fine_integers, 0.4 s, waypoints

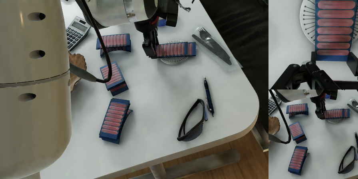R 620 17 22, 0 0 -100, -100 -5 0, 56. Camera -17 -219 717, 54 31 -78, 18 -95 -25
62026,1678,2202,22795,-21578,42,5626

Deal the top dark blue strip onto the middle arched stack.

61991,1656,4054,22781,-21564,37,4506
